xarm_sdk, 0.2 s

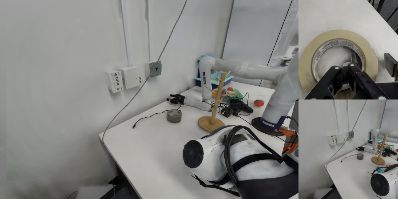R 424 59 16, -32 -61 -72, -89 46 1, 48. Camera 433 477 534, 70 -54 -46, -63 -77 -5
arm.set_servo_cartesian([423.7, 58.8, 15.5, 179.3, -43.9, -116.9])
arm.set_gripper_position(471)

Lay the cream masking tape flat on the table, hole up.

arm.set_servo_cartesian([425.6, 58.5, 20.0, 179.2, -44.3, -116.7])
arm.set_gripper_position(464)
